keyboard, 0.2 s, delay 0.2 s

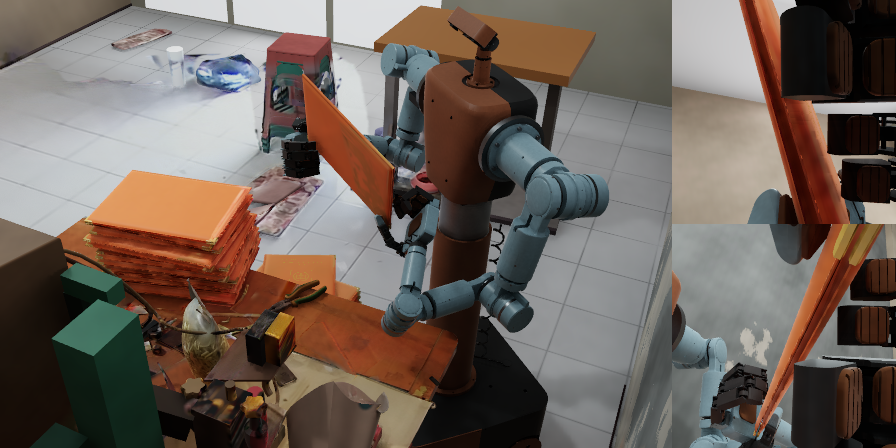R -48 889 1662, 78 -37 -51, 48 -19 86, 23, tips -71 -75 106, -74 -111 111, -47 -111 103, -14 -82 62, 5 -92 53. L 109 958 1479, -92 -36 16, 36 -59 73, 24, tips -67 75 105, -71 113 107, -44 111 100, -12 81 59, 8 92 53. Camera 1221, 0 56 83, 100 0 0

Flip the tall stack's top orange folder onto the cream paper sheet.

R> a1 f10 s14 i3 q1 l8 x23 thumb -1 2 2 middle 1 3 -2 L> d10 r4 s7 i5 q1 l8 x24 middle 1 -2 -1
